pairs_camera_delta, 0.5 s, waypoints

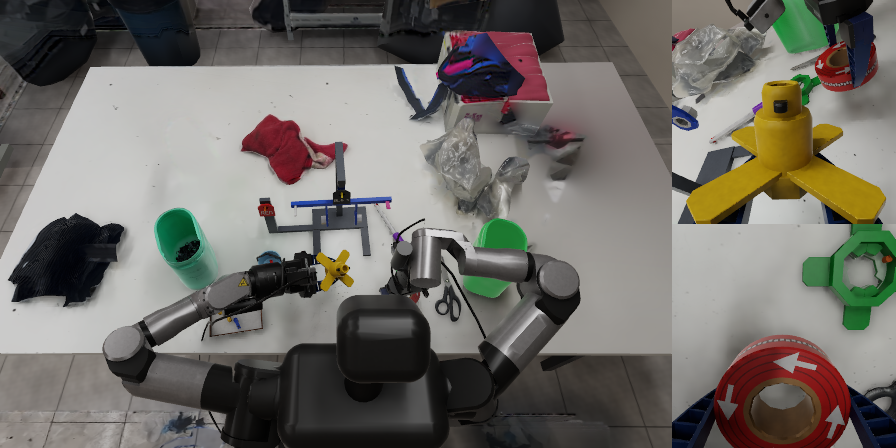R 191 197 1148, -3 41 91, 96 -23 14, 92. L -8 128 1124, 90 -9 44, 15 98 -11, 44. Camera 1157, -1 -51 -86

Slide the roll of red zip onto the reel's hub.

R: position x=-58 y=-31 z=-77 rotation rx=+10.0 ry=-14.1 rz=+7.8 grip=-17 | L: position x=+0 y=+0 z=+0 grip=-24
